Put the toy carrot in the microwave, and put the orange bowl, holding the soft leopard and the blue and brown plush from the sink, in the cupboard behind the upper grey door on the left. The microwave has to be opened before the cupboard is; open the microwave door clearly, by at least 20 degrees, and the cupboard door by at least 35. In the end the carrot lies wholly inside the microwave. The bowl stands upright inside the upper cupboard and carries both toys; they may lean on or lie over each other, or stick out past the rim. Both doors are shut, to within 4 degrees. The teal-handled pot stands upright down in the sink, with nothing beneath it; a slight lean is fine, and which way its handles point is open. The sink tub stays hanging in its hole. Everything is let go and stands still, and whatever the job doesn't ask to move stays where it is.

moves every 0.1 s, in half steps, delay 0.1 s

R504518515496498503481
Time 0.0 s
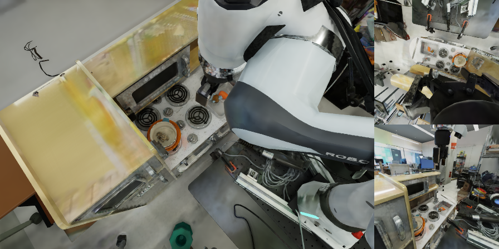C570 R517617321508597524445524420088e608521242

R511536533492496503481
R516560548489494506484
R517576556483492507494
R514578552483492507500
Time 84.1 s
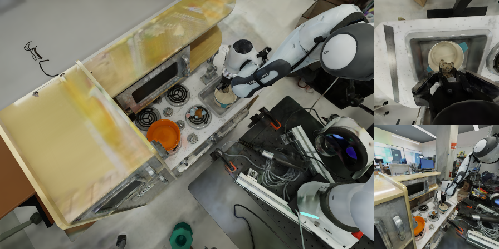C570 R546735384498600504425501434034e597586324

R514432461491500495490
R512458462491500497490
R508476464489500498490
R507484468489500498490
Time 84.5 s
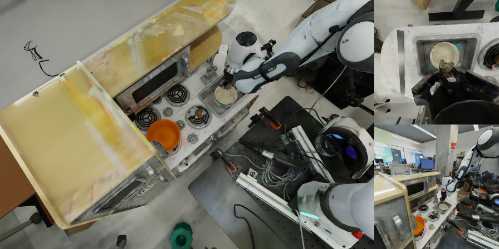C570 R547728383499600504425502434034e598578323

R506486473492500499490
R506486475492500499490
R505486481494500499490
R504488487
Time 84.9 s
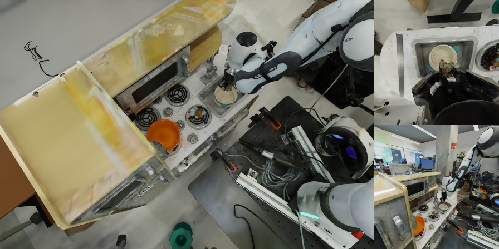C570 R547728381500600501424500434034e599577323

R503490493
R502496498
hold
hold
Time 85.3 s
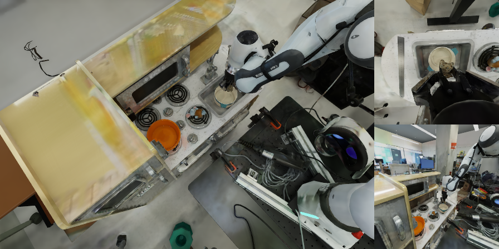C570 R548726379500600500425500434034e599575322

R498504502
R499504504
R499504504
R499504504
R499504504
R499504504
R499504504
R489484494501500496490
R477464483503500493490
R458456464502500489490
R443452444502502488490
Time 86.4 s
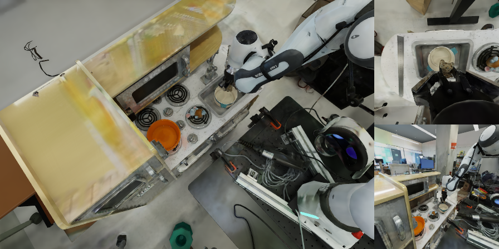C570 R545724378501600500426501433034e597574321

R441454434502504488490
R440462429501506492490
R446470428501508494490
R452476431501508496490
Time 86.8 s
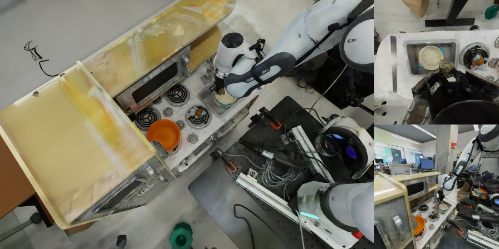C570 R534720369504600500426503433034e590570318

R452478429500510498490
R450478427500512500490
R448478427500514502490
R446478426499516506490
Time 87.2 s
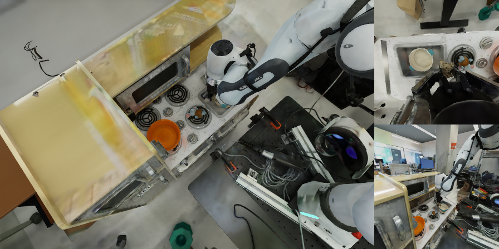C570 R526719359504600498423502436034e585567315

R441478424499516508490
R444478428498516511490
R442478426498514511490
R440478427498512511490
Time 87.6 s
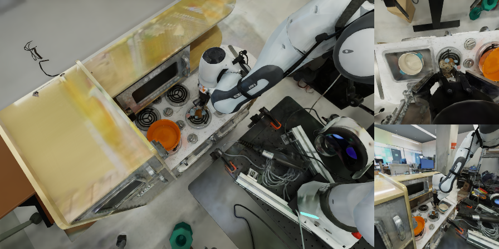C570 R517717348500600495420497440034e582565312

R440478429498512511490
R438478429498510511490
R434478430497508509490
R437478433497506509490
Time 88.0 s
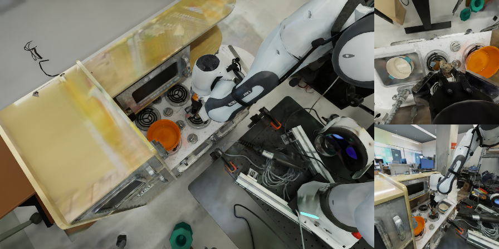C570 R508716339496600492419493442034e579564310

R431478436499502508490
R427480439499500508490
R428482443499498508490
R423488448501496508490
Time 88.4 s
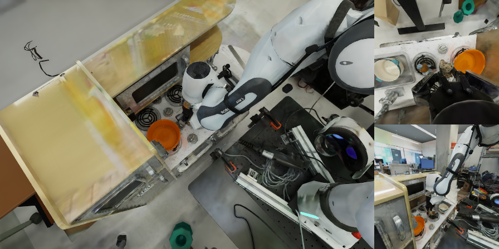C570 R497713327493599489420488441034e575564308

R415494453503494508490
R412500459505492507490
R413524463503492508490
R416548467503494506490
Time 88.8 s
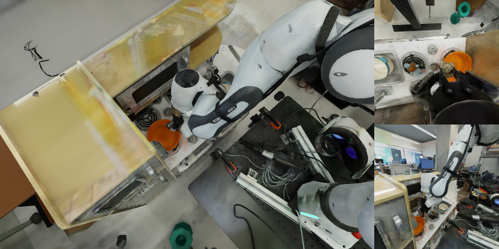C570 R487712319491599490425487436034e569565305

R436552482
R454566493
R468570505
R475568510505504503490
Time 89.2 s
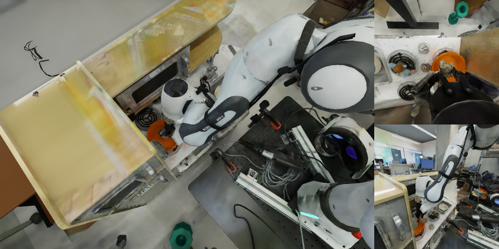C570 R481718315492599488426486434034e564571305

R477562510505502503490
R477554508505502505490
R477546508507502505490
R479540509507502505490
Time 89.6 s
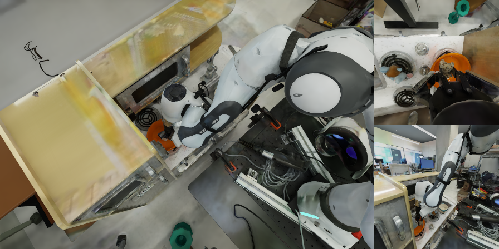C570 R480725315491599488426485435034e562576305

R481534509507502503490
R481530509507502503490
R481530509507502503490
R483530509507502503490
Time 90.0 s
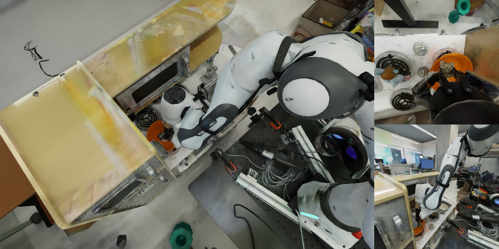C570 R479728314491599488426485435034e560579305

R485528508507502503490
R485522510507502503490
R485518510507502503490
R485514510507502503490
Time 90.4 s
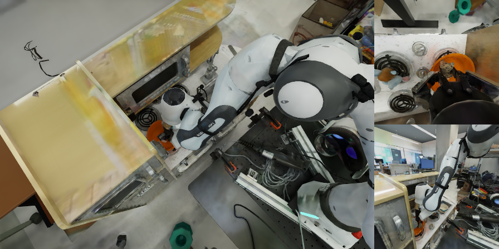C570 R479730314491599488426485435034e559581305

R487512510507502503490
R487512508507500503516
R491512506507500503516
R492510503504502501516
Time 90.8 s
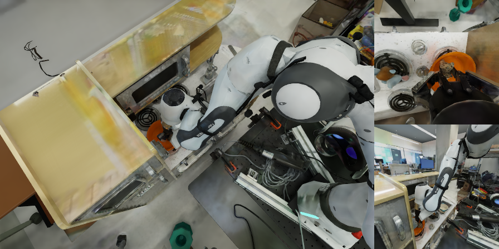C570 R478731315490599489426486434037e559582305

R496506503502502502510
hold
hold
R502498502
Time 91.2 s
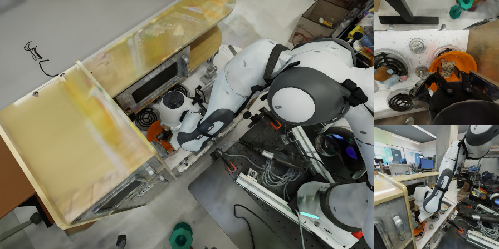C570 R477732315490599491426486435050e558583304

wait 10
R502498498
R502498498
R502498498
R502498498
R502498498
R502498498
R502498498
R504472499
R507444503
R515412506498496500500
R526390508496492501500
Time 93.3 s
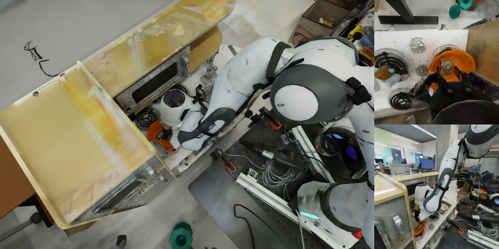C570 R476728316488599491425485435050e561579305

R554392510493476505500
R580406507489464508500
R601428508491454506528
R609446509494450503528
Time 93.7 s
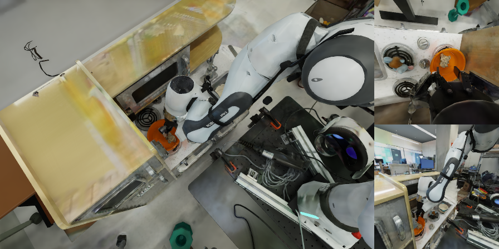C570 R481715319484598487433479428051e569571308

R605458512504446497525
R598466515509446492515
R589474524517448489506
R583478535522448486500
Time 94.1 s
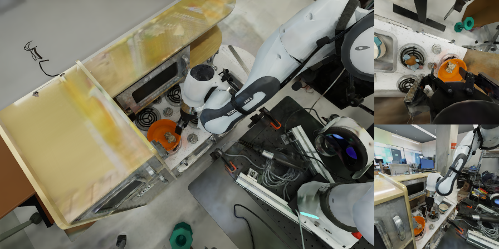C570 R496711322486598484453480414078e582565312

R575490553528456487500
R572502570532462487500
R557508568529472489500
R535512565524482496500
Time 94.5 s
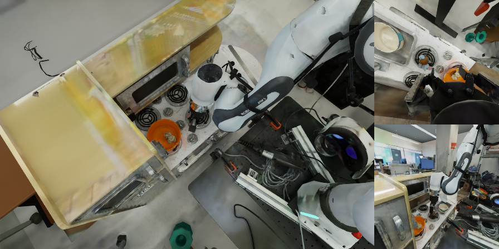C570 R508711329493600494471493405077e584561311

R518514560518490499500
R507514558516496501500
R501514557514500502500
R494512552512502502500
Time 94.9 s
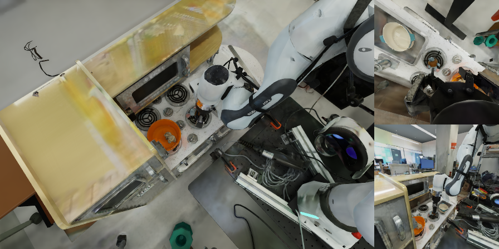C570 R513714336494600502476501403077e582561310

R489510542510502500500
R486512537508502501500
R483514535508502501500
R483516535507502503500
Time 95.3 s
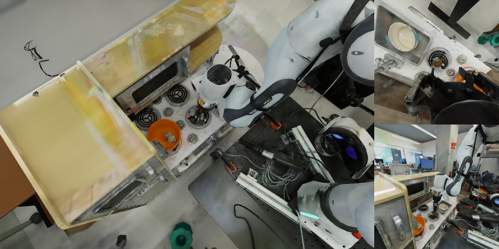C570 R514715340493600505475504403077e581561309

R483520535507502503500
R486520537507502503500
R485520533506502501500
R484516527
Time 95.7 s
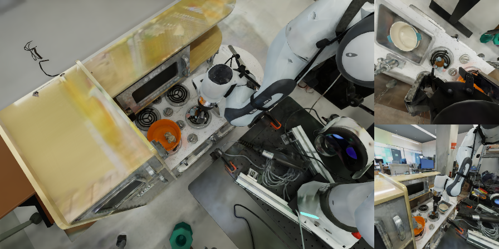C570 R515716342492599507474505404077e580562310

R481512523
R481510519
R483510519
R483510519
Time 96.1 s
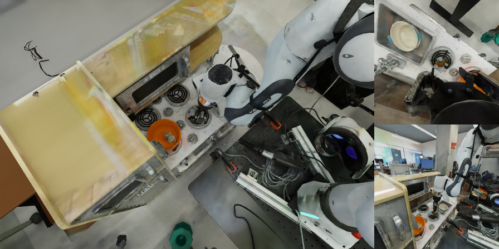C570 R514716343492599507474505404077e580563310

R486510516
R490508512
R495504507
hold
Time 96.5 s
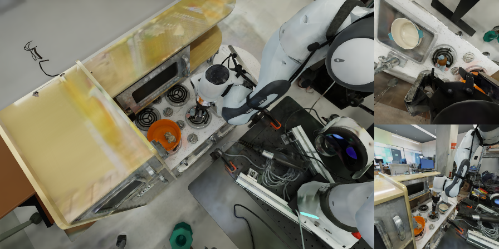C570 R512718345492599509474507404077e578564310

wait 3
R502498498
R502498498
R502498498
R502498498
R502498498
R502498498
R502522500
R500546500
R498570502
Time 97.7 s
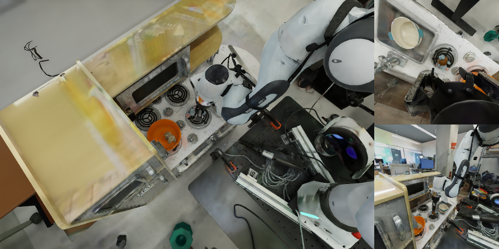C570 R513719345492599509474507404077e577566311

R491590506
R485588510
R484580513
R484564515
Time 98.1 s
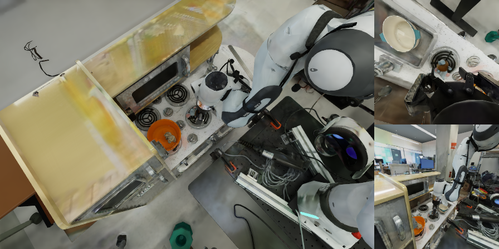C570 R513730345493599508474506404077e574573312

R484550515
R486532512
R487520510
R491512509
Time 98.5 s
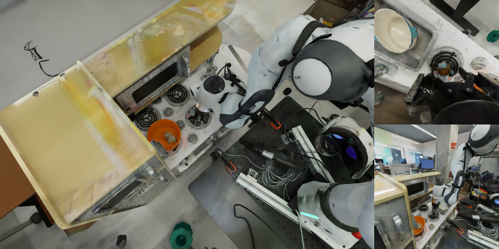C570 R512735345492599508474506404077e572579313

R493508507
R495506505
R496506503
R500504500500502500460
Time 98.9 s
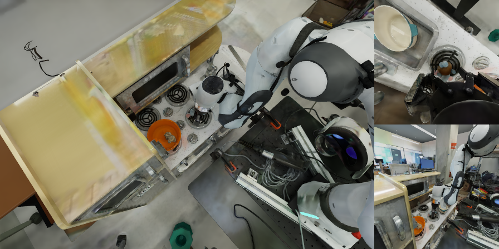C570 R511736346492599509474507404077e571580313

R502502500500502500460
R502500500500500500460
R500498500500500500460
R500498500500500500460
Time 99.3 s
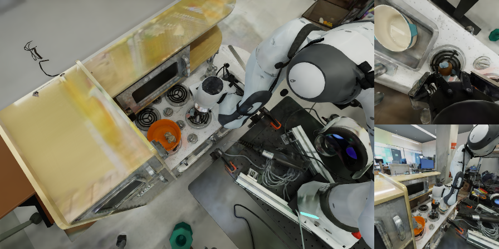C570 R511736347492599509473507404051e571580313

R502498498500500500460
R502500498500500500460
R502500498500500500460
R502500498500500500460
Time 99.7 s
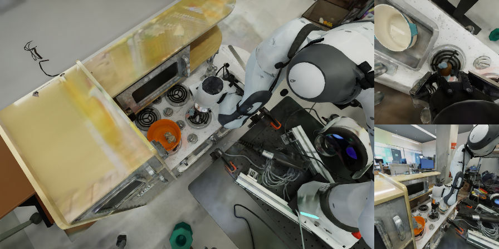C570 R511736347492599509473507404046e571580313

R502500498500500500460
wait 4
R503474495
R505450493
R509420491
R512394488
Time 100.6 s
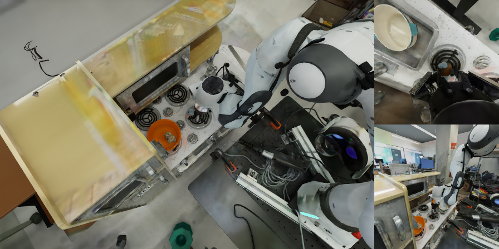C570 R511734347491599510473507404046e571577312

R514394486
R520404485
R524434486495502495490
R524458486495500495490
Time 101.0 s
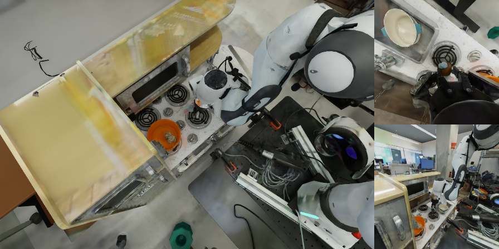C570 R510722347489599511473508404046e574570311

R520474487495500495490
R518484489495498495490
R513486490497498494490
R511484494497498494490
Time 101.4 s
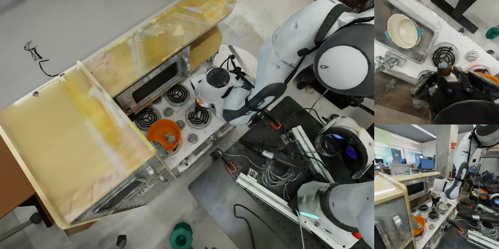C570 R511721346490599510472507404046e576567310

R510484496
R508486499
R506492499
R504498499
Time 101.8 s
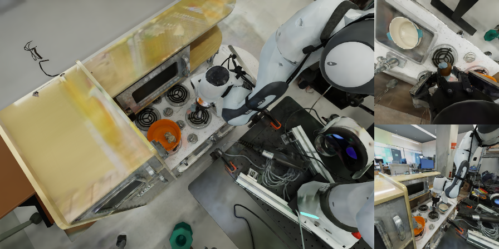C570 R513718345492599509473507404046e577565310

hold
R498504500
R496504501
R496502501
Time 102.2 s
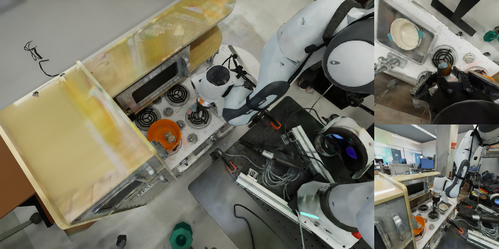C570 R513718345492599509473507404046e577564310

R496502501
R496502501
R496502503
R496502503
R496502503
R487490496503492504490
R478478489505484505490
R457466474507470507490
R439456461510460511490
R452462465509468509490
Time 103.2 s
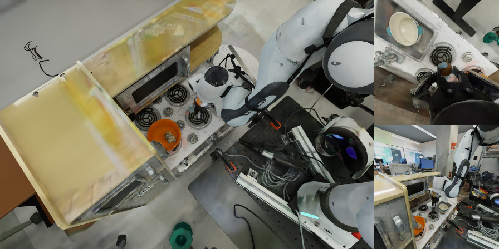C570 R508716342489599510484508402046e576564308

R449466458508466509490
R444470454508464509490
R444476456508466511490
R438480455508466511490
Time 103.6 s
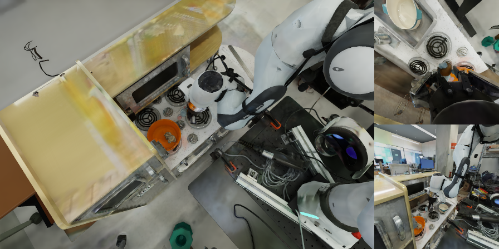C570 R500712337485598511497510401046e574562306

R432484452508464511490
R433486458506464511490
R423490460508464513490
R415496463508462515490
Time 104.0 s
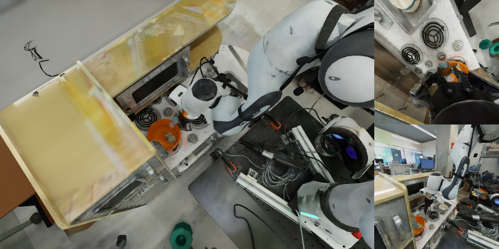C570 R490710328479597510515513402046e570562303

R415502465506464513490
R409516466506464515490
R404526469506464515490
R406532472506466515490
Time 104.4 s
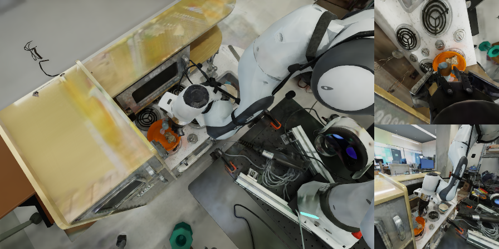C570 R478708322474596509531518407046e566565302

R411552478504468515490
R419568485504472515490
R438562494502478514490
R458570501502486510490
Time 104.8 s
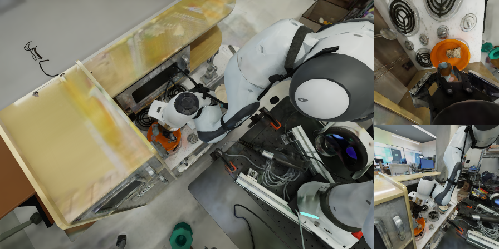C570 R469713318469595508541521411046e561571302

R473572506501490508490
R481568507503492508490
R483562505503494508490
R484554503503494508490
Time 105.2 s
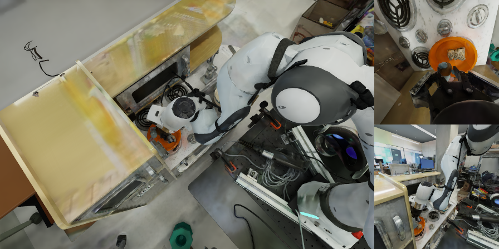C570 R467723318468594507544521413046e557580303

R484544503501496508490
R486536502501498506490
R488530504501498506490
R490528504501498506490
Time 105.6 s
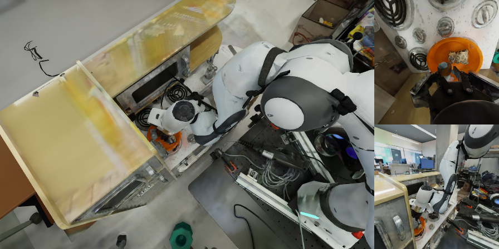C570 R466727318468594507545522413046e555585302

R490530502501498506490
R492530499499498506490
R492528499499498506490
R491522497499498506490
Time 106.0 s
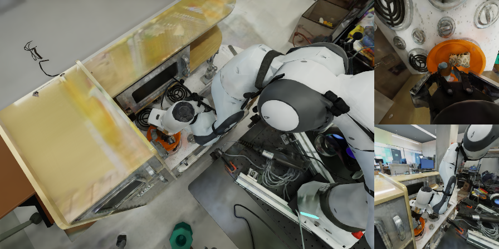C570 R466730319468594507545522413046e555587303

R489518498499498506490
R489514496499498508490
R489512496499498508490
R489512496499498506516
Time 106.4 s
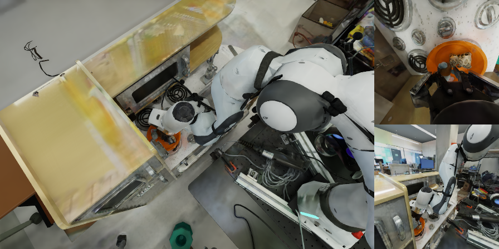C570 R466731319467594507545522413046e554588303

R491512495501498506516
R491510493499500506516
R493510495501500504510
R498506500
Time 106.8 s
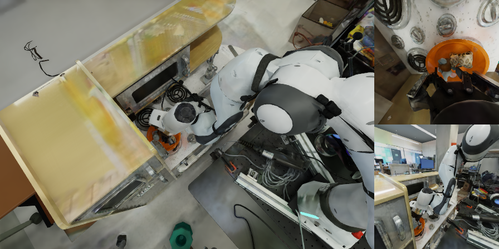C570 R465732318465593507545523414062e553589302

R501500504
R503496506
R505496505
R505496503
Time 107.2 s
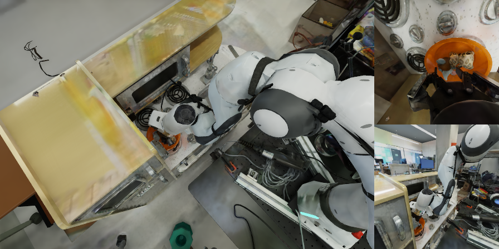C570 R464732318464593507545524414062e552590301

R504496501
R504496499
R504496499
R504496499
R504496499
R504496499
R504496499
R504496499
R504496499
R504498499
R506498499
R506500497
R504500497
hold
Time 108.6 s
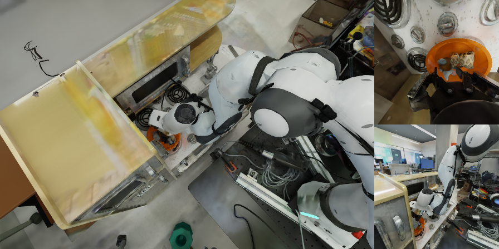C570 R464732319464593507545524414062e553590301

hold
hold
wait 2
R508476499
R518452497
